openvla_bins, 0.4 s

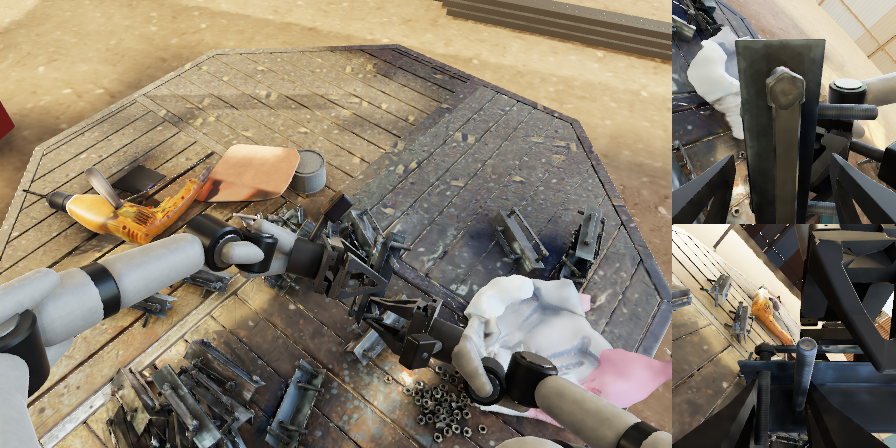R 57 133 801, -89 -35 29, 31 -94 -16, 29. L 58 81 788, 94 28 19, 13 22 -97, 59. Camera 879, 0 -64 -77

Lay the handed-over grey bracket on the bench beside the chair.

127 128 127 129 127 127 0 128 128 129 128 127 128 0
